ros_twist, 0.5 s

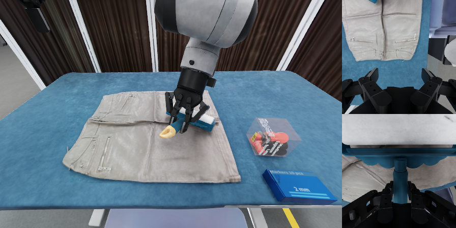R 360 -15 70, -46 27 -85, -49 -87 -1, 27. L 331 253 310, 0 1 -100, -100 -3 0, 85. Camera 84 -10 361, 74 4 -67, 5 -100 -1

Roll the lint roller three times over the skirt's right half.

right_twist: {linear: {x: 0.209, y: -0.117, z: -0.003}, angular: {x: 0.00, y: 0.00, z: 0.00}}
right_gripper: {position: 0.000}
left_twist: {linear: {x: 0.000, y: 0.000, z: 0.000}, angular: {x: 0.00, y: 0.00, z: 0.00}}
left_gripper: {position: 0.085}
